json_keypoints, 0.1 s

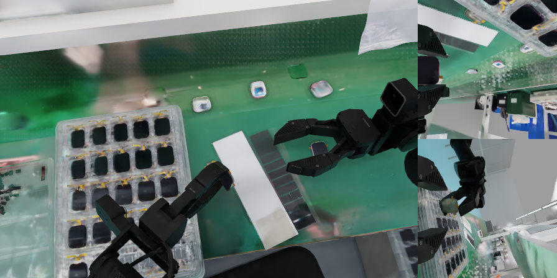R 323 -131 165, 4 100 3, 97 -3 -25, 59. L 323 1 148, 45 -81 -37, 25 -28 93, 44. Camera 174 68 753, 35 -12 -93, -32 -95 0
{"right": {"points": [318.4, -250.5, 162.2, 284.8, -129.5, 175.3, 360.9, -131.8, 155.4]}, "left": {"points": [269.1, 98.5, 192.1, 331.4, -8.0, 178.0, 315.6, 10.0, 118.4]}}

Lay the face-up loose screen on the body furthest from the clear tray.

{"right": {"points": [318.8, -309.4, 146.0, 288.3, -188.2, 126.9, 366.1, -196.8, 113.4]}, "left": {"points": [278.1, 64.9, 218.8, 336.4, -32.3, 170.2, 325.5, 0.9, 124.6]}}
